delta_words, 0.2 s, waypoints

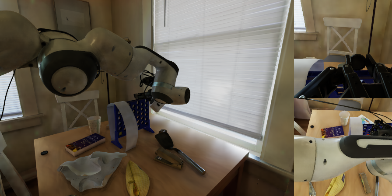R -59 187 877, -70 13 71, 71 0 70, 31. Camera 461, 0 23 97, 100 1 0

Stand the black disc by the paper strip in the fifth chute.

R right 3 down 10 away 1 tipaway 1 cw 1 tipleft 1 close 31
